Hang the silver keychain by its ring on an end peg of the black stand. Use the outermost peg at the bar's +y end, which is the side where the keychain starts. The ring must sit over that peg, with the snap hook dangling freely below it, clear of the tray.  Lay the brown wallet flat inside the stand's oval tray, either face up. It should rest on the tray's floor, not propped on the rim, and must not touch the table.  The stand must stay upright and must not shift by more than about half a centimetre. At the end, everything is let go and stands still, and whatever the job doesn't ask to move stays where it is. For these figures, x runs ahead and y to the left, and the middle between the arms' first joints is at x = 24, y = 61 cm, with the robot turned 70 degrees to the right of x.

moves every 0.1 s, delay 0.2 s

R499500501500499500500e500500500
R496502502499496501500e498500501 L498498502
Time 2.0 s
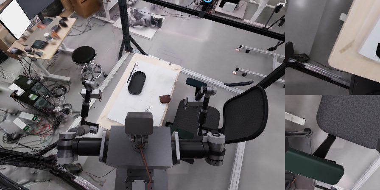C562 R604799379500600498600500498082e614793327 L394810404498600498600502497082e386791338

R491504505499491501500e496500502 L498498502
R486505508500487501500e495500503
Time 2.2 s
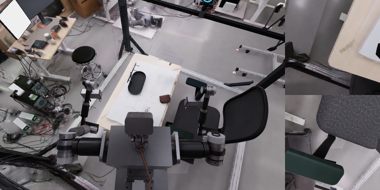C562 R604799379500600498600500500082e614793327 L394810404498600498600502497082e386791338

R482507510500483502500e493500504
R477509512500479502500e491499505
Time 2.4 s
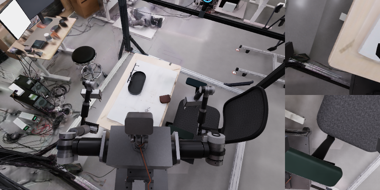C562 R602800380500600498600500507082e613793327 L394810404498600498600502497082e386791338

R472510513500476502500e490499506
R469511513499474502500e489498507
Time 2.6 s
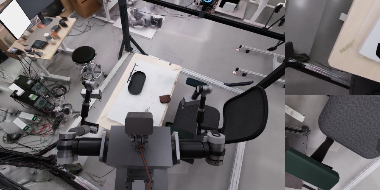C562 R597802383499600499598501522082e611793328 L394810404498600498600502497082e386791338

R465512514500471502500e488498508
R461513514500469502500e487498508
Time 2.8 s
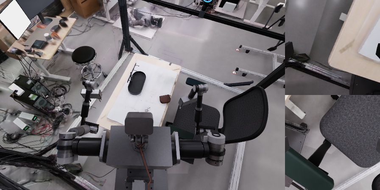C562 R591804386499600499592502540082e609793329 L394810404498600498600502497082e386791338

R459515513500467502500e486497508
R457516512500466502500e485497508
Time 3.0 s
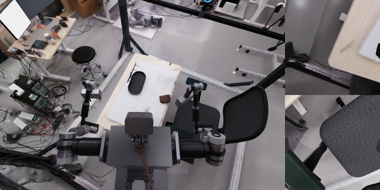C562 R583806390498600499580502560082e607793331 L394810404498600498600502497082e386791338

R455517509500465501500e485497508
R453517508500464501500e485496509
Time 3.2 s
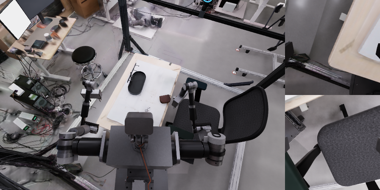C562 R574810393497600499562502578082e604792332 L394810404498600498600502497082e386791338

R453518506500464502500e485496508
R453518504500464502500e485496508
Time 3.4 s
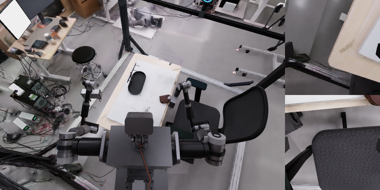C562 R565813396497600499539502592082e601791334 L394810404498600498600502497082e386791338

R454519502501464501500e485495508
R456520501501465500500e485495508
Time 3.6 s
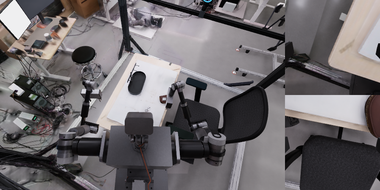C562 R554817397496600499512502599082e598791336 L394810404498600498600502497082e386791338

R458520499500466500500e485495508
R461520497500467500500e486495507
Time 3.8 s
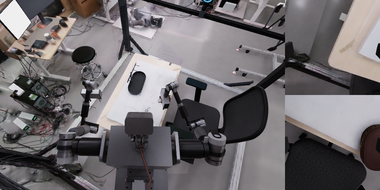C562 R545822398496600499485500599082e595790338 L394810404498600498600502497082e386791338

R464519497500468500500e487495507
R467519496500470500500e488495506
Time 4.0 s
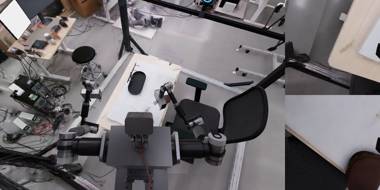C562 R536826398497600499460499592082e592788339 L394810404498600498600502497082e386791338

R471518496501473500500e489495506
R475518496500474499500e489495505
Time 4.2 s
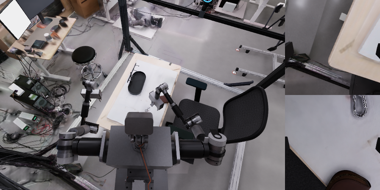C562 R528830398497600499439499579082e589787341 L394810404498600498600502497082e386791338

R478517497500477499500e489495505
R480515497500480499500e491495504
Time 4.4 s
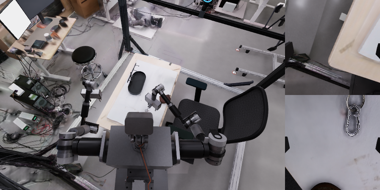C562 R522834397498600500424498565082e587786342 L394810404498600498600502497082e386791338

R485513497500482499500e493496504
R488510498500485499500e494497503
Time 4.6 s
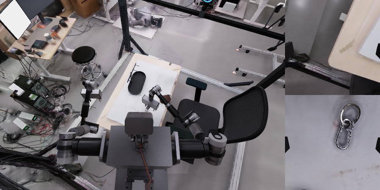C562 R517838397499600500414499551082e585785343 L394810404498600498600502497082e386791338

R491508498500488499500e495497502
R493506498500492500500e497498502
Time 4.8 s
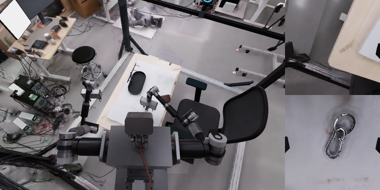C562 R514840397500600501408499539082e583785344 L394810404498600498600502497082e386791338

R497504499499496500500e499499501
Re499499500
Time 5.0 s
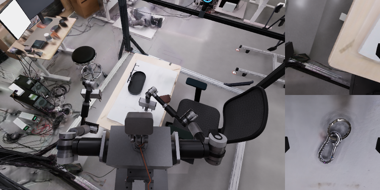C562 R512842396500600501405500532082e582784344 L394810404498600498600502497082e386791338

hold
hold
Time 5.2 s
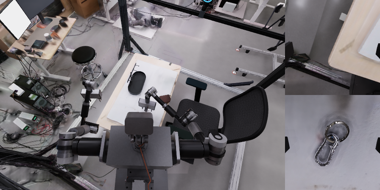C562 R511842396500600501404500529082e582784344 L394810404498600498600502497082e386791338

hold
hold
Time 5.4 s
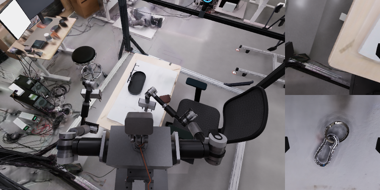C562 R511843396500600501404500529082e582784344 L394810404498600498600502497082e386791338

hold
hold
hold
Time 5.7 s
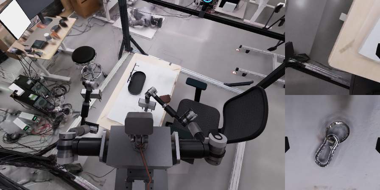C562 R511843396500600501404500529082e582784344 L394810404498600498600502497082e386791338

R498506500e501500501
R495517500e501498502
R496519500e501498503
R499510501e501499501
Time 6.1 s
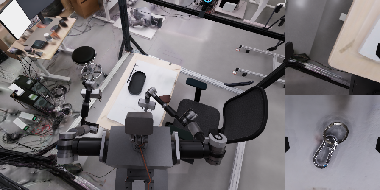C562 R510845396500600500404500529082e582784345 L394810404498600498600502497082e386791338

R500502501
hold
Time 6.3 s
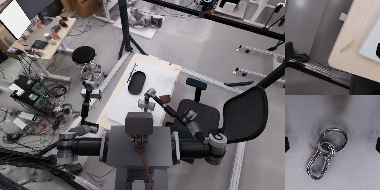C562 R510848396500600500404500529082e582783345 L394810404498600498600502497082e386791338

hold
hold
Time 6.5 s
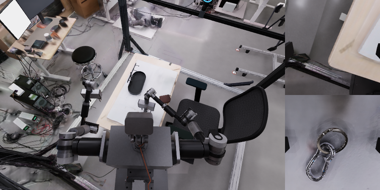C562 R510848396500600500404500529082e582783345 L394810404498600498600502497082e386791338

R500500500500500500460
R500501499500500500460
R500502499500500500480
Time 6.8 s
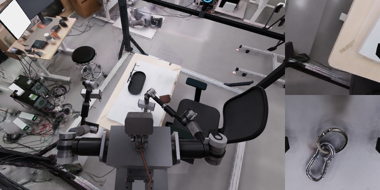C562 R510848396500600500404500529070e582783345 L394810404498600498600502497082e386791338

R500502499500500500492
R500503499
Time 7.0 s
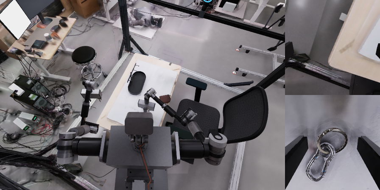C562 R510848396500600500404500529044e582783345 L394810404498600498600502497082e386791338

R500503500
R501503500
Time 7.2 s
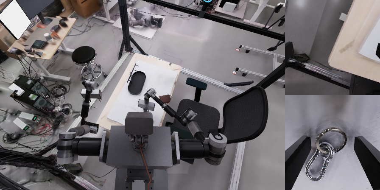C562 R509848396500600500404500529040e582783345 L394810404498600498600502497082e386791338

R500502499
R500503499
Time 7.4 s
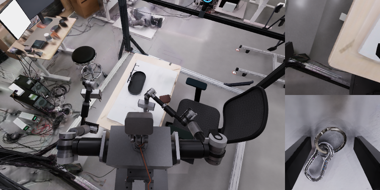C562 R509849396500600501404500529039e582783345 L394810404498600498600502497082e386791338

R500502500
R500502500
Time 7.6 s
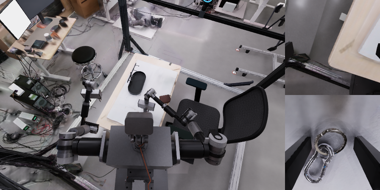C562 R509849396500600501404500529039e582783345 L394810404498600498600502497082e386791338

R500503500
R500503500
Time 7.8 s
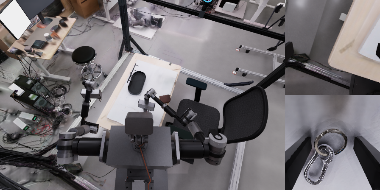C562 R509850396500600501404500529039e582784345 L394810404498600498600502497082e386791338

R500503500
R500502500
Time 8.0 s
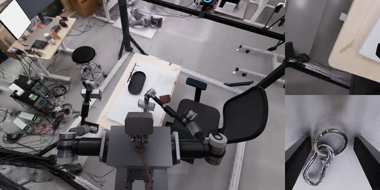C562 R509850396500600501404500529039e582784345 L394810404498600498600502497082e386791338

R500502499
R500500500
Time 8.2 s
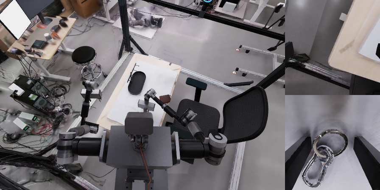C562 R509851396500600501404500529039e582784345 L394810404498600498600502497082e386791338

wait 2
R500499499
R501498499
hold
R500500500500500500495
R500500500500500500495
R500500500500500500493
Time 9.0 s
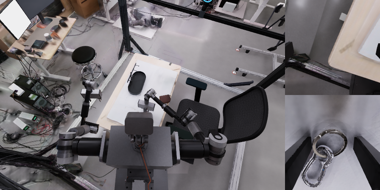C562 R509851396500600501404500529037e582784345 L394810404498600498600502497082e386791338

R500500500500500500493
R500500500500500500493
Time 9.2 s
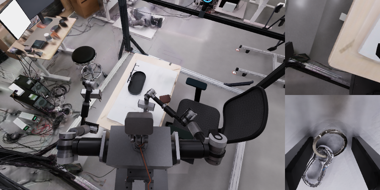C562 R509851396500600501404500529033e582784345 L394810404498600498600502497082e386791338

R500500500500500500493
R500500500500500500493
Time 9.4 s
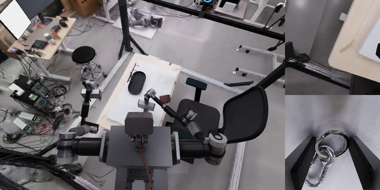C562 R509851396500600501404500529030e582784345 L394810404498600498600502497082e386791338

R500500500500500500495
R500500500500500500507
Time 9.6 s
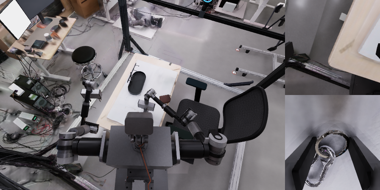C562 R509851396500600501404500529029e582784345 L394810404498600498600502497082e386791338

R500497500
R500493500
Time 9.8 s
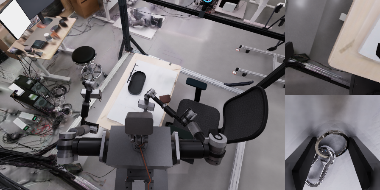C562 R509851396500600501404500529029e582784345 L394810404498600498600502497082e386791338

R500485500
R500479500
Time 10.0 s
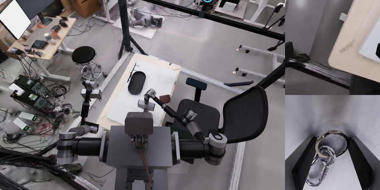C562 R509850396500600500404500529029e582784345 L394810404498600498600502497082e386791338

R500476501
R500475501
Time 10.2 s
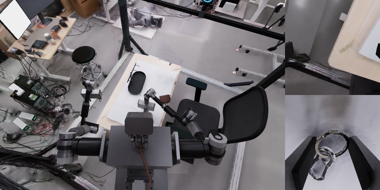C562 R509847395500600500404500529029e582783345 L394810404498600498600502497082e386791338

R500479501
R499484502
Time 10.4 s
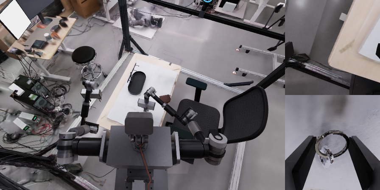C562 R509842395500600500404500529029e582782347 L394810404498600498600502497082e386791338

R500492501
R500497501
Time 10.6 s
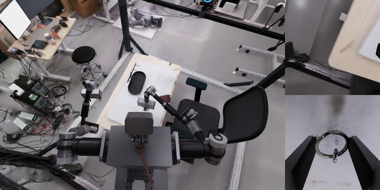C562 R510838395500600500404500529029e582781348 L394810404498600498600502497082e386791338

hold
hold
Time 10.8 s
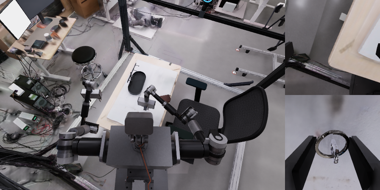C562 R509837396500600500404500529029e582781348 L394810404498600498600502497082e386791338

hold
hold
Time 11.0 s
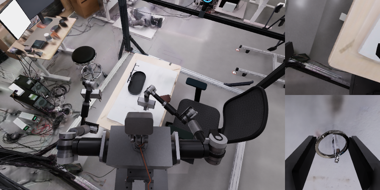C562 R509836396500600500404500529029e582781348 L394810404498600498600502497082e386791338

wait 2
R494499501500502503500e499501499
R479497505498509511500e497503496
R459492511495517520500e493504493
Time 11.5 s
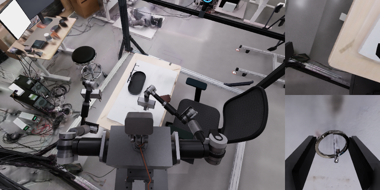C562 R509836396500600500404499529029e582781348 L394810404498600498600502497082e386791338

R446484520492525528500e490506490
R439473530489532534500e488508487
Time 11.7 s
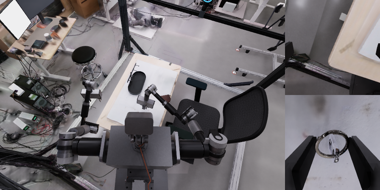C562 R503834398488599500408489538029e581781347 L394810404498600498600502497082e386791338

R443464542486538538500e488508485
R455459554483541540500e488509484
